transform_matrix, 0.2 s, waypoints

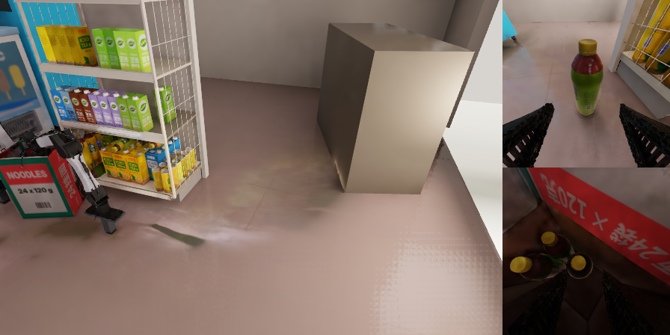R 122 77 175, 35 56 -75, 86 -51 2, 50. L 377 323 69, 90 -23 -38, -25 -97 0, 93. Camera -907 -1571 1074, 80 27 -53, 32 -95 0
right matrix: 0.376 0.857 0.352 0.122 0.653 -0.515 0.555 0.077 0.657 0.021 -0.754 0.175; gripper: 0.050
left matrix: 0.366 -0.252 0.896 0.377 -0.095 -0.968 -0.233 0.323 0.926 0.000 -0.378 0.069; gripper: 0.093

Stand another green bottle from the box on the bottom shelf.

right matrix: 0.364 0.866 0.343 0.120 0.625 -0.501 0.599 0.089 0.690 -0.003 -0.724 0.182; gripper: 0.049
left matrix: 0.366 -0.252 0.896 0.377 -0.095 -0.968 -0.233 0.323 0.926 0.000 -0.379 0.069; gripper: 0.094
